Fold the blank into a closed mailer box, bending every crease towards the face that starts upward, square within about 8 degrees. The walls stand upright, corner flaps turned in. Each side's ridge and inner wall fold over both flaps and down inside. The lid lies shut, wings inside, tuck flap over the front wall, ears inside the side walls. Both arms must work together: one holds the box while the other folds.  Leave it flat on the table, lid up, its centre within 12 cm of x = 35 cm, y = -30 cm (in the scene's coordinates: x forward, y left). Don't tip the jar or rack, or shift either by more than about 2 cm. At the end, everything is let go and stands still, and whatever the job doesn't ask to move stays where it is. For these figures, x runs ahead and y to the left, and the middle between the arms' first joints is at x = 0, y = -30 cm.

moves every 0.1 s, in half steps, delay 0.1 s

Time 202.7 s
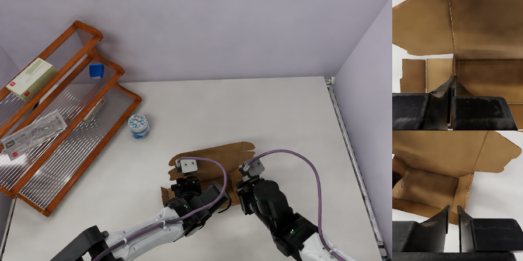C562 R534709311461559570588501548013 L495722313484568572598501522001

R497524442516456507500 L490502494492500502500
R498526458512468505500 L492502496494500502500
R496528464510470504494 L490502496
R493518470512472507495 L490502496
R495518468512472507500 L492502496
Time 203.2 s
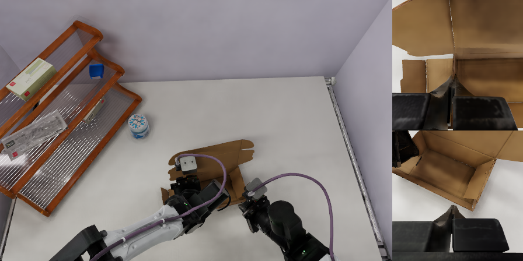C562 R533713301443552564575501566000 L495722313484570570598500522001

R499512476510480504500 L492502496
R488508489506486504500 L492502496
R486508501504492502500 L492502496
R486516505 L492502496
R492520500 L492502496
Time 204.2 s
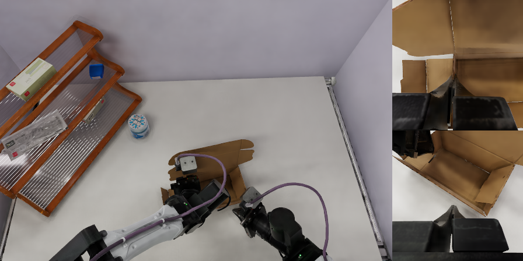C562 R529717298434546559567500574000 L495722313484570570598501522001

R502512502 L492502496
R504510500 L492502496
R506512498 L492502496
R506516496496504496500 L492502496
R508516496494504496500 L492502496
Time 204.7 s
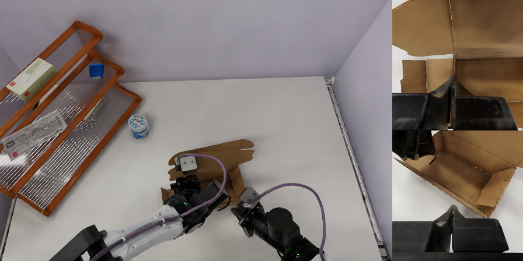C562 R528717299434545560567499575000 L495722313484570570598501522001

R506516496494502496500 L492502496
R506514496494502498500 L492502496
R506512496 L492502496
R504508498 L492502496
R504504500 L492502496
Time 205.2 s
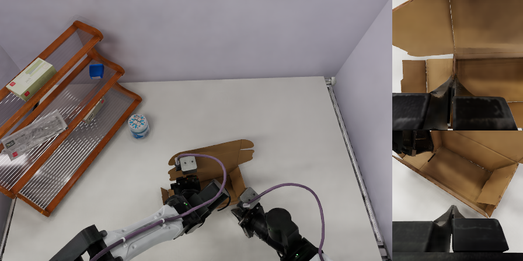C562 R529718299435547560567499574000 L495722313484570570598501522001

L492502496
L492502496
L492502496
R496500504498502498500 L492502496
R490496508498506498500 L492502496
R483494513498508498500 L492502496
R477484519500510498500 L492502496
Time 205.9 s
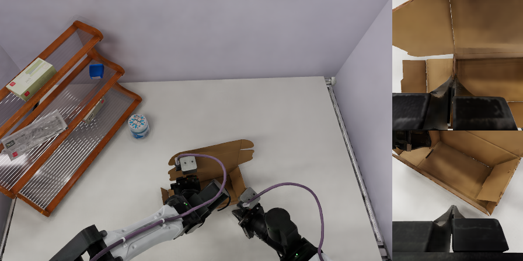C562 R529720298437550560569500573000 L495722313484570570598501522001

R473474527504508500500 L492502496
R473470531506506502500 L492502496
R477472531508504504500 L492502496
R479476529506502504500 L492502496
R477472531508500504500 L492502496
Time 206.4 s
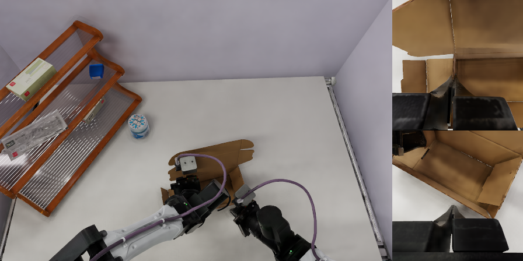C562 R528722300441553561571500570000 L495722313484570570598501522001

R472464535510500506500 L492502496
R470462537510500508500 L492502496
R472462537510500508500 L492502496
R474464537510500508500 L492502496
R472462539512500509500 L492502496
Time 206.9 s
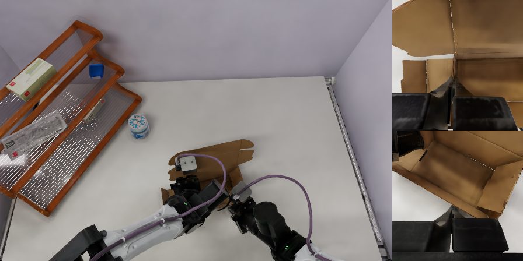C562 R526722301441555560571500570000 L495722313484570570598501522001

R474462535512498509500 L492502496
R477460531512498509500 L494502496
R479458529514498509500 L494502496
R477458527514498509500 L494502496
R477460525514498509500 L494502498
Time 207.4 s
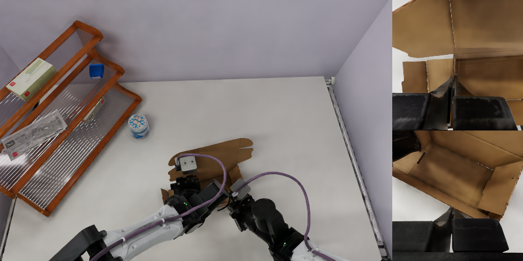C562 R526722303442555560572500569000 L495722313484570569598501522001

R477460525514498509500 L494502496
R481464523512498509500 L494502496
R487474515510498506500 L494502498
R494486508506498502500 L494502498
R496494502 L494502498
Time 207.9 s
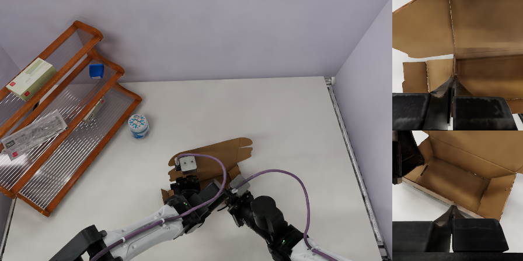C562 R524718306440550563572499569000 L495722313484570569598501522001

L494502498
L494502496
L496502496
L496502496
L496502496
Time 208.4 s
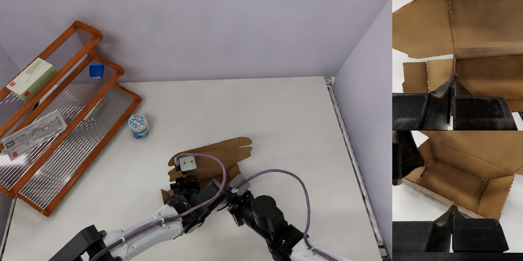C562 R524718306440549563572499570000 L495722312484571569597501522001

R510496492500496502500 L496502498
R521492487502494502500 L498502498
R529488481502490502500 L498502498
R539494472500488500500 L498502498
R541500476488504493514
R541510482477522487510
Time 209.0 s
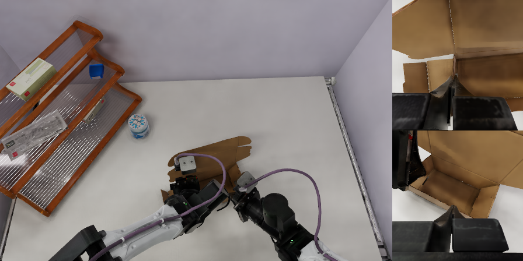C562 R526709309436541565570497571000 L495722312484571569597501522001

R538508492469538483518
R538492510467550482509
R537500528467552482518
R542522536467550484512
R542548536465546484518
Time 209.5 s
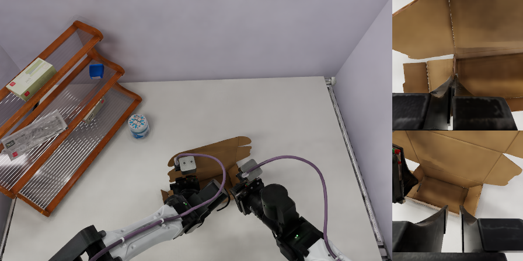C562 R528701313449548571581498559026 L494722312484571569597501522001

R541560530465542484511
R539550524471538487508
R529534513480528491500
R528528509484524493511
R526528507484522493511
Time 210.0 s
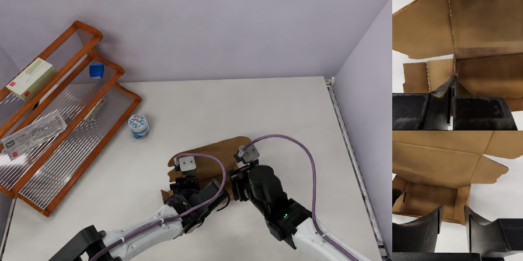C562 R531704321464559572589500545042 L494722312484571569597501522001

R524528509482522493508
R524526509484522493500
R524528507484522493500
R526530505484522493500
R524530503484520493500
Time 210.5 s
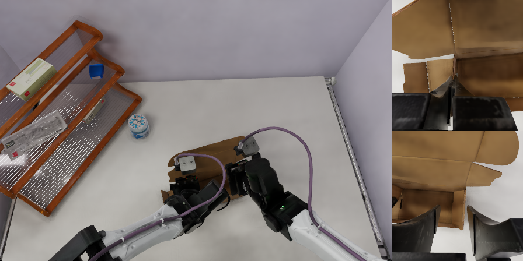C562 R531705325469562572592500539051 L494722312484571569597501522001

R522528499486516493500
R520526493488514493500
R521526489490512496500
R521526489490512496500
R521524489490512496500
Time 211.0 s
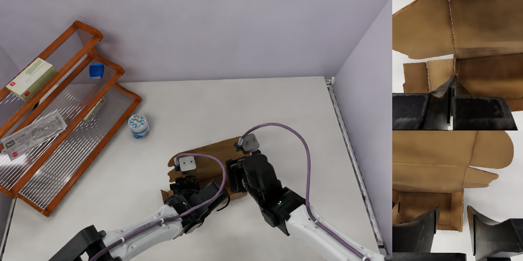C562 R532705326472563572593500536051 L494722312484571569597501522001

R519524489490510496500
R519524489490508496500
R514520491492506496500
R508516492494504496500
R504510494
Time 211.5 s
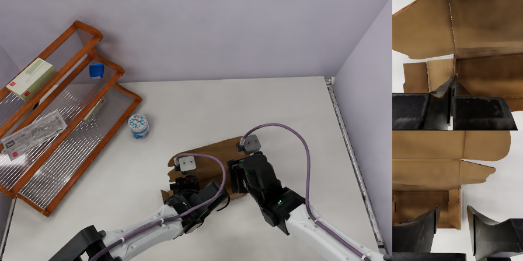C562 R534707325476566571595500532051 L494722312484571569597501522001

R502506496
hold
hold
hold
R496520506500496500494
R494538510500494502494
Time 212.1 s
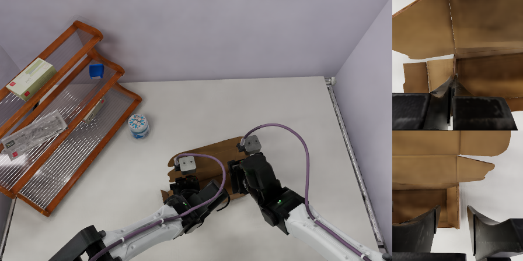C562 R534708325478567570595500531051 L494722312484571569597501522001

R491544512500494502500
R490540508502492502500
R486528505504492504500
R484520507506492504500
R486520505506494504500
